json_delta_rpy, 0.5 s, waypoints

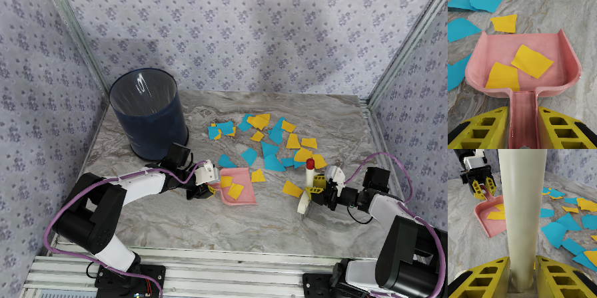R 272 -229 114, 42 86 -30, 90 -45 -3, 23. L 283 83 49, 15 -70 -69, -98 -20 -1, 25. Camera -105 16 884, 55 3 -84, 5 -100 -1

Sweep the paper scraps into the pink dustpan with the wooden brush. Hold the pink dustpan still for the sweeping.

{"right": {"position": {"x": 7.0, "y": -1.6, "z": -17.0}, "rotation": {"roll": -1.5, "pitch": 0.0, "yaw": -0.5}, "grip": 0.00}, "left": {"position": {"x": -3.7, "y": 6.0, "z": -7.8}, "rotation": {"roll": 1.0, "pitch": 1.9, "yaw": 0.5}, "grip": 0.00}}
